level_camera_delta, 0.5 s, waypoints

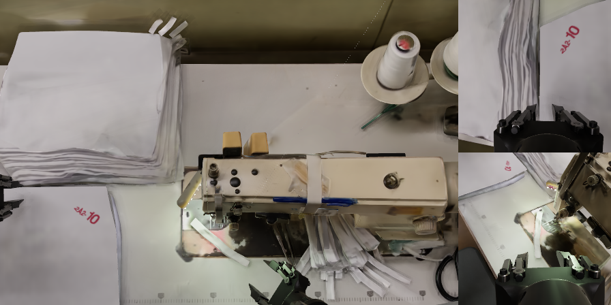R 55 1221 200, -40 76 51, 53 -26 81, 50. L -405 1273 366, 20 92 35, 2 35 -94, 27. Camera 1335, 0 94 33, 100 0 0

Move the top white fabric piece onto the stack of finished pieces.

R500500500500500500501 L509527514500500500499
